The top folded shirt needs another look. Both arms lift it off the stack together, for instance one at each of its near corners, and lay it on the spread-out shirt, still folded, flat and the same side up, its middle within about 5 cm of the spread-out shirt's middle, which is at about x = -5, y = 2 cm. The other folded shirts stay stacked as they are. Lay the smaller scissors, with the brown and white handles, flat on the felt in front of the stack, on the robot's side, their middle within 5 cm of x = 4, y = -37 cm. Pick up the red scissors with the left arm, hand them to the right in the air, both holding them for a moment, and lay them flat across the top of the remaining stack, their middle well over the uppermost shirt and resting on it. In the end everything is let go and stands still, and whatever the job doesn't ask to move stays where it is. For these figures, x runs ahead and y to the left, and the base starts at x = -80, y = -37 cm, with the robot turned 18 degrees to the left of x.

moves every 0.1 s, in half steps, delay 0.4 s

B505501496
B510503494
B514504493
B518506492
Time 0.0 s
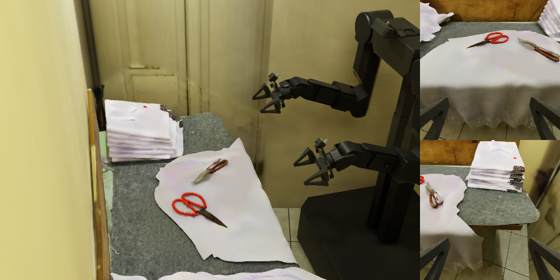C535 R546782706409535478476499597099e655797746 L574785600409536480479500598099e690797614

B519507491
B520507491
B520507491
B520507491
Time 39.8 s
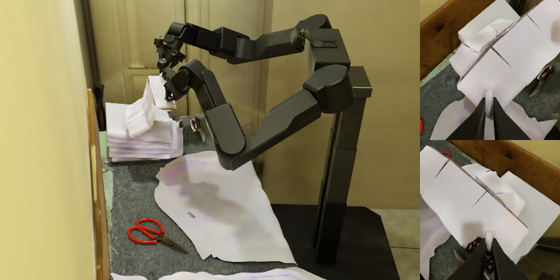C535 R457740689463575445419503559009e531739758 L466740643453581536558497582009e519728559

R563518399506492502492 L561522399500498500492
R559514397502492504492 L559524395e616468412
R559528393500492500492e471502447 L555526389498496502492e624456416
R563540391500492498492e473500447 L558534387496496500492
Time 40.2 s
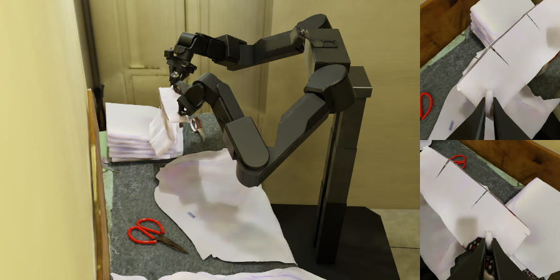C535 R469745668467577445419507558009e527742751 L478742621454582536556495583009e535724539

R561540399504492498492 L561544397498496496492
R557528397500494500492 L555534393496494498492
R549530409 L545524406496494500492
R546530424502494498492e479494447 L540524420496496500492
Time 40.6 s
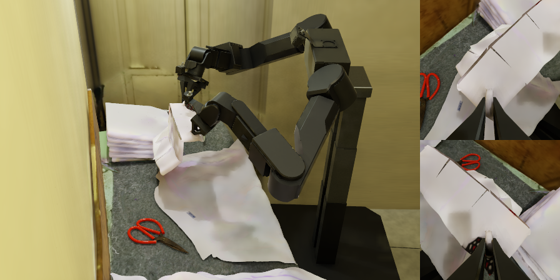C535 R480752648469577445418507556009e523743742 L489750602456582537556493583009e557718524

R529516448e480478467 L525514445
R520504463502494502492 L518512457
R505492482 L507506478
R504492490 L503504486
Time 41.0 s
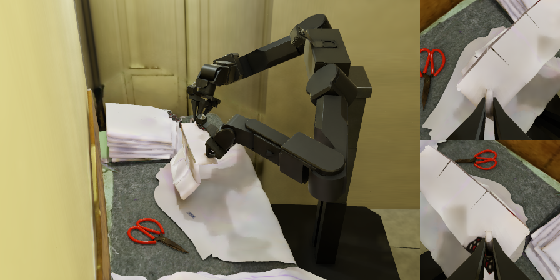C535 R489759631471578444417508555009e520746731 L499756585456582536554493584009e577708516

R500492494 L498500492
R500492496 L498500494
R500492496 L498500492
R500492496 L498498494
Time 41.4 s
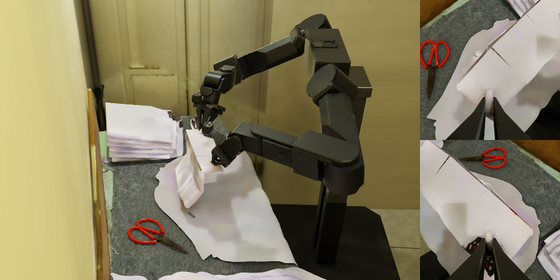C535 R492760627472578444416508554009e518745727 L502758581456582536555493584009e583703515

R500492496 L498498492
R500492496 L498498494
R500496498 L498498494
hold
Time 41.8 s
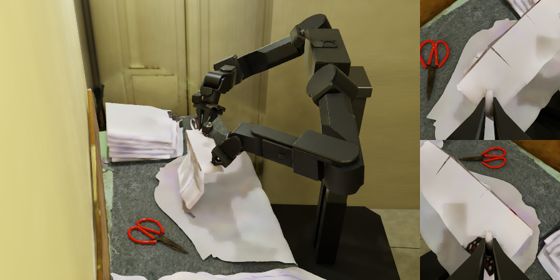C535 R492760627472578444416508553009e518745727 L502758581456582536555493584009e583703515

hold
hold
hold
hold
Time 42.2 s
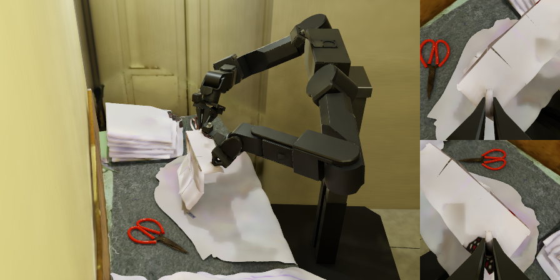C535 R491759626471578444416507553009e518744727 L502758580456582535554493584009e583702515

hold
hold
hold
R504508502 L504508500500498498492
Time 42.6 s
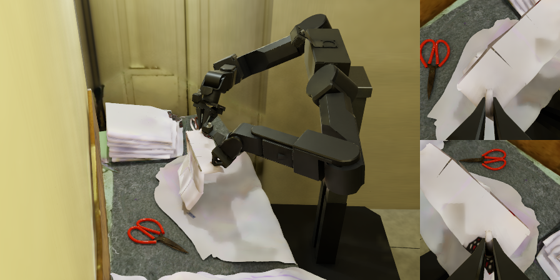C535 R492759626471578444416507553009e518744727 L502758580456582535554493584009e583702515

R508516502 L508516502
R520534505 L520532505
R530550509502500496492e513518513 L532546508
R549570510502498494492e521530517 L547566514500502492492
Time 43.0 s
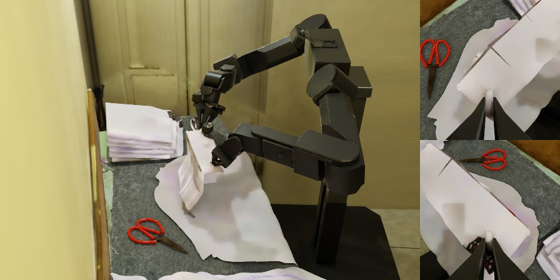C535 R492759626471578444415507553009e518745727 L502758580456582535554493584009e583702515

R551576516 L551572518502504494492
R557582515500500494492 L555576521502504494492
R561584513502498492492 L559578517500502492492
R557580515502498494492 L555574521502502494492
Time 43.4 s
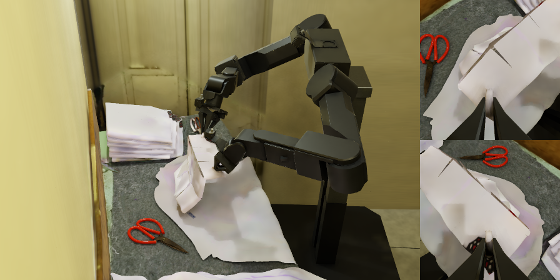C535 R495766626471578444416507553009e520748727 L506765580455582535552493585009e583701515

R557576515 L555572521502502494492
R557574517502500494492 L553570523504504492492
R555574521504500492492 L551568526504504492492
R549570522504500494492 L547566522502502494492
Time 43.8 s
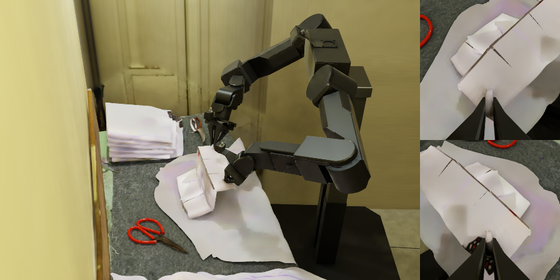C535 R503779627473578444416509554009e524755730 L513778581456583535552492585009e582702516

R545570522504500494492 L545564520504500492492
R543564516502500494492e543540514 L539556520504500494492
R535556514e539536512 L531554519
R525546511502500494492 L523544515
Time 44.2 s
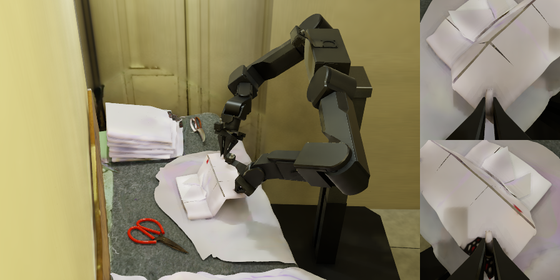C535 R512791629474579444416510553009e530762732 L522790583459584535553491584009e580705516

R517538511 L515536513504502496492
R510530510 L504524510
R512530509 L504520510
R510524510502502496527 L502514510502500498527
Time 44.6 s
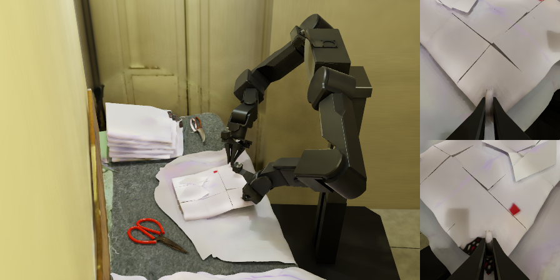C535 R518801630476579444416512553009e536768734 L529801585461585535553489584009e578711516

R510518510502502498527 L502512510502500498527
R508516510504502498521 L505510512502500498522
R504512510 L507506520504502498505
R502510508 L509504524506502498500
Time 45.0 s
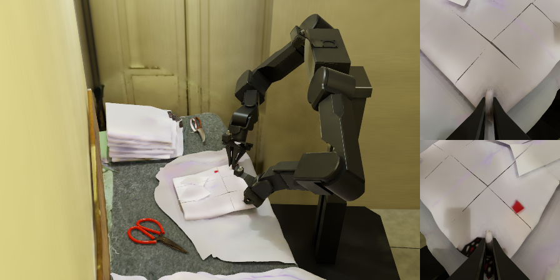C535 R519803630477579444416512553013e537769734 L529803584461585535553489584013e577712516

R504508508 L509504524
R502508508 L509504518
R502506506 L504500510
L502500506
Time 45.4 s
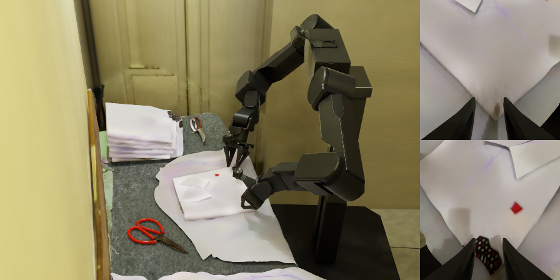C535 R520804631477580444416512553034e538769734 L529804583461585534552490585034e577713516

L502500504
L502500504
L502498504
hold
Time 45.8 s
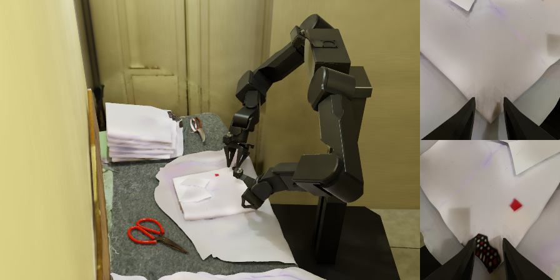C535 R520805631477580445416512553034e538769735 L529804585461585536552488585034e577714517

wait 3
R500484500 L498484500
R500466500 L498466500
R486434501496496502500 L477444485498500504500
R474408499494492506500 L452430466496500506500
R442402511494488510500 L407440440493498512500
